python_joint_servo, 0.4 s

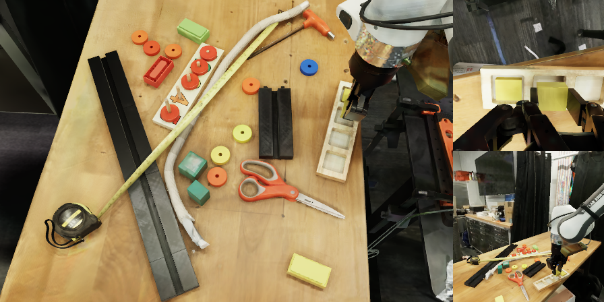R joints 0 -16 4 -158 3 143 15, 383 29 47, 0 0 -100, 24 97 0, 31. Camera 574 450 685, 5 -44 -90, -100 -8 -1
arm.servo_j([0.003, -0.283, 0.077, -2.757, 0.046, 2.490, 0.270])
arm.gripper.move(0.031)

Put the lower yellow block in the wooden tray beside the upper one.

arm.servo_j([0.001, -0.226, 0.079, -2.759, 0.042, 2.544, 0.277])
arm.gripper.move(0.000)
